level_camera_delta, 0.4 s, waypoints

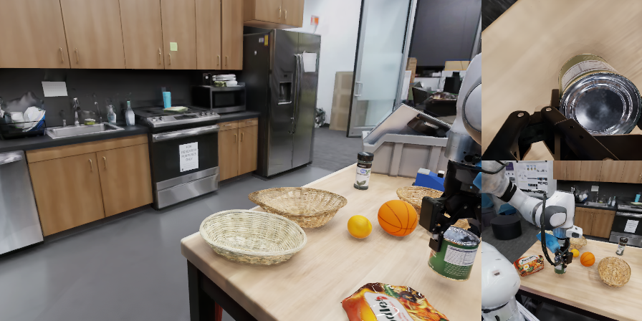R 396 314 457, 0 100 -2, -100 0 -9, 68. Camera 398, 0 31 95, 100 -1 0

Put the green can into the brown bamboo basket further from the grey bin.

R444413564502499500459
